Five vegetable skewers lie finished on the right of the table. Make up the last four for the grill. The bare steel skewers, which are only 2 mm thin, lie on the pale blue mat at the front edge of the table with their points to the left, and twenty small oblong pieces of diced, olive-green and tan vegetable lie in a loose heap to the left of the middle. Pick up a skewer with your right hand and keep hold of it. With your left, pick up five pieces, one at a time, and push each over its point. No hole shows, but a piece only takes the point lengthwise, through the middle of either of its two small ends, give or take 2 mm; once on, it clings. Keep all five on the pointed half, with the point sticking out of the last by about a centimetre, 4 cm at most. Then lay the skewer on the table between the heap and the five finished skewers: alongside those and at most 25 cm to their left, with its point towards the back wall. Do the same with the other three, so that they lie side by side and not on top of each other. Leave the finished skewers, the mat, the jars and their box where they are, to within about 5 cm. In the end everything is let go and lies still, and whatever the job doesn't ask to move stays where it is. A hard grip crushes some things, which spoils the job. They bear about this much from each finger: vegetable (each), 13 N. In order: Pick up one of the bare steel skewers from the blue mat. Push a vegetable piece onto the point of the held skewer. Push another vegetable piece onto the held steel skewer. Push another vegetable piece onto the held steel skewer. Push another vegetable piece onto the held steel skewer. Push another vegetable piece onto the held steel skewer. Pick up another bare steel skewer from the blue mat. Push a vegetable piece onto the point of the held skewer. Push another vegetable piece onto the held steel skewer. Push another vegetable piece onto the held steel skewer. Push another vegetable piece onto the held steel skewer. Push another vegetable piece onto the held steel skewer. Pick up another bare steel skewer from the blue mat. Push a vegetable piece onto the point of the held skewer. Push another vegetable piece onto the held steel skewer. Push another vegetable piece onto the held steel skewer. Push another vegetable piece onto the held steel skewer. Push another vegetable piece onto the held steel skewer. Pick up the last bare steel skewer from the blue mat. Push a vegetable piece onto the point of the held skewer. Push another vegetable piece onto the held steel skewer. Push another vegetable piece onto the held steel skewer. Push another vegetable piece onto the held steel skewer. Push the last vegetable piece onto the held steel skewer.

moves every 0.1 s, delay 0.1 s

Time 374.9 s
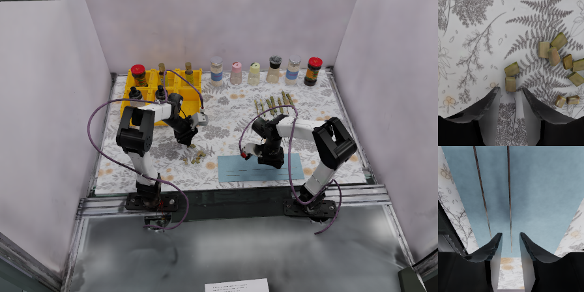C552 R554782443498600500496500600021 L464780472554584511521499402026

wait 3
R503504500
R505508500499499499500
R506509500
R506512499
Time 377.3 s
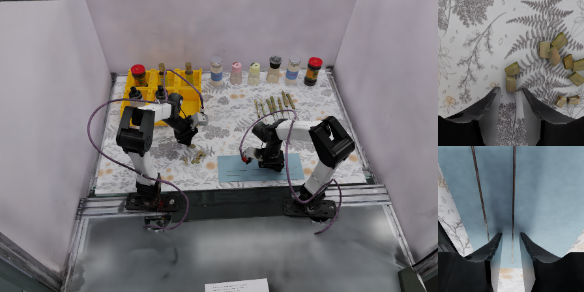C552 R555787443498600500494500600017 L464780472554584511521499402026

R501502498499500499487
R502502494
R502502494
R502502494
R501489493499502499499 L501505501
R501476493501503499499 L501510501501501499500
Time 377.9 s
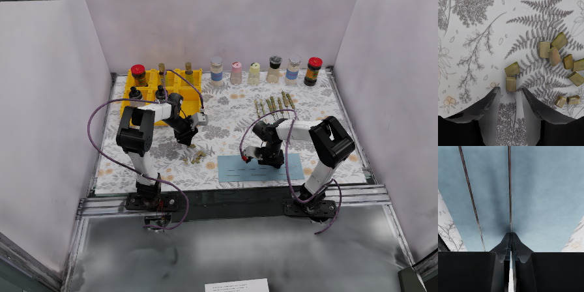C552 R555787444497600502494498600001 L464780472554584511521499402026

R498474490514515498499 L501513502
R493473490528527497499 L501515502
R488477493542537494499 L501514498
R491484495549546490499 L499515494500501500500
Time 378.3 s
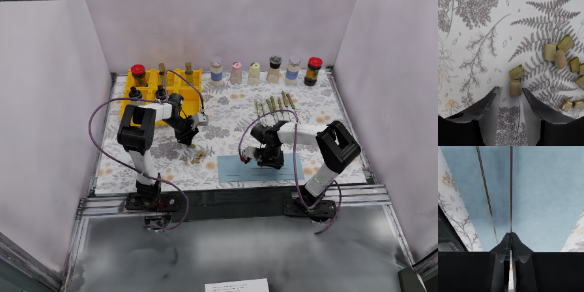C552 R554783440501599511502489599001 L465782474554584511521500402026

R493487501553553485499 L499512493
R494487504556556482499 L499509494
R493482506558555478499 L499508494
R493478505559554474499 L499508494
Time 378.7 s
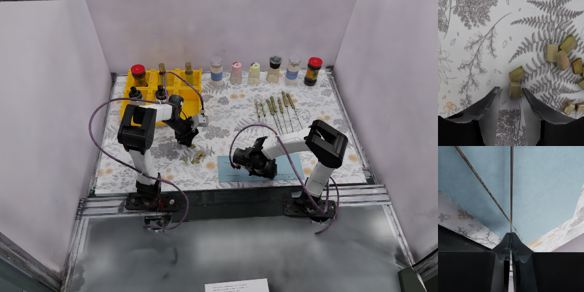C552 R550784435528587540528452583001 L465783474554584512521500402026

R496476503553546474499 L499508494
R499475501547539473499 L499508494
R502474502536526480499 L499507494
R505472503526514487499 L499504497
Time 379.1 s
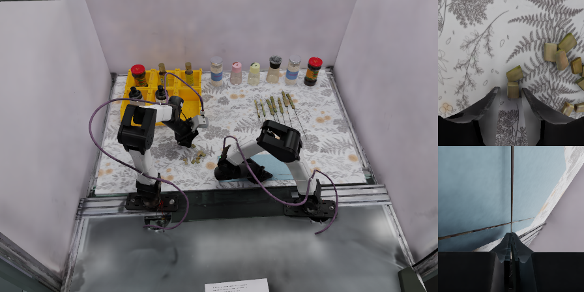C552 R547785435566559547540420544001 L465785473554584511521500402026

R507469503517504494499
R502472505512499496499
R498477507509497498499
R497480507508496498499
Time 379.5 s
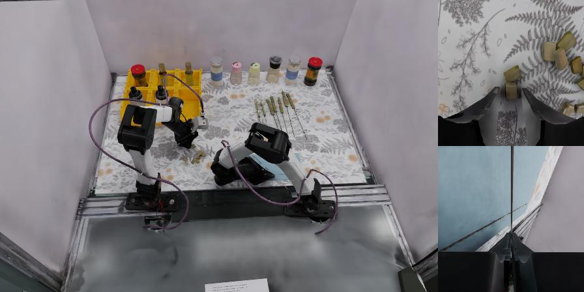C552 R550783434576547545537412530001 L464786472554584511520500402026

R496483507506496499499
R498486505504497499499
R499490503
R500495501
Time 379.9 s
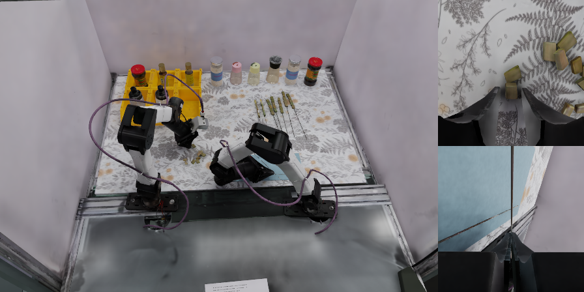C552 R549779435575543550535410525001 L464786473554584511520500402026

hold
R500502499
R499502499
R499503499
R499502499
R500502499
R500502499
R500502499
R500502499
R500502499
R500502499
R500502499
R500502499
R500502499
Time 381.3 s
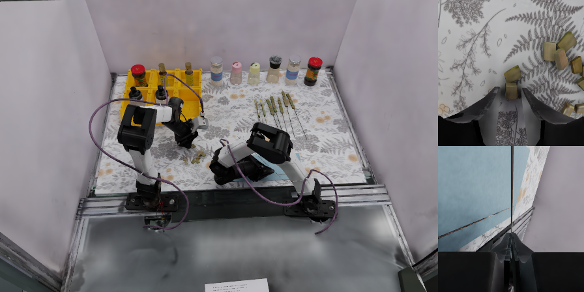C552 R549778436575542551534409525001 L464786473554584511520500402026

R500502499
hold
hold
hold
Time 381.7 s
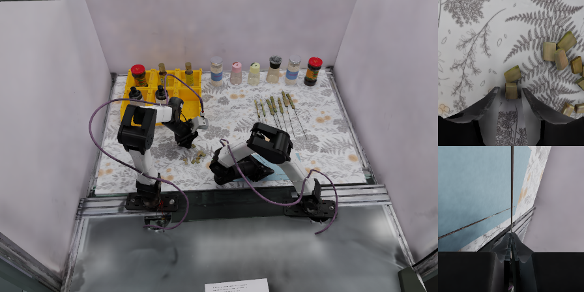C552 R549778436575543551535410525001 L464786473554584511520500402026

hold
L500500500500500500495
L501500500500500500495
L501500500500500500494
L500500500500500500494
